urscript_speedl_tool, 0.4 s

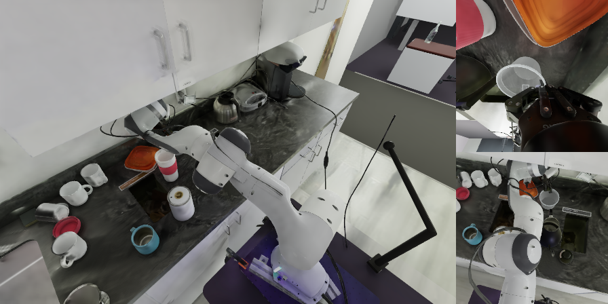R -305 766 831, 23 94 24, -74 1 68, 4. Camera 862, 0 73 68, 100 0 0

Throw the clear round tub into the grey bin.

speedl(in_tool([0.000, 0.000, 0.001, 0.00, 0.00, 0.00]), a=5)
rq_move(255)
